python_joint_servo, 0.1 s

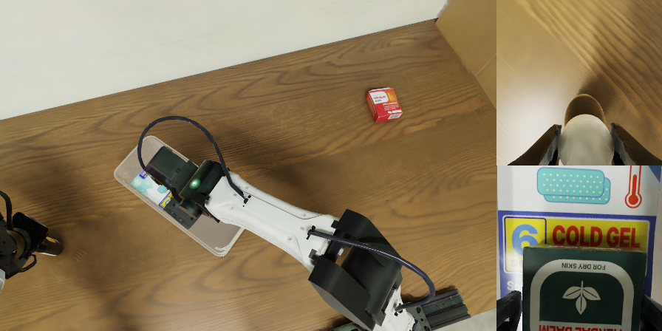R joints 41 123 98 -46 1 2, 378 66 77, 25 20 -95, 61 -79 0, 72. L joints 18 100 71 -36 -12 -23, 377 412 106, 31 33 -89, 70 -72 -2, 29. Camera 154 -2 776, 35 -10 -93, -28 -96 0
right.servo_j([0.708, 2.141, 1.714, -0.797, 0.020, 0.033])
right.gripper.move(0.072)
left.servo_j([0.306, 1.750, 1.235, -0.623, -0.204, -0.401])
left.gripper.move(0.029)

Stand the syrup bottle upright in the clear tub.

right.servo_j([0.707, 2.075, 1.800, -0.858, 0.018, 0.032])
left.servo_j([0.268, 1.628, 1.306, -0.706, -0.178, -0.353])
left.gripper.move(0.000)
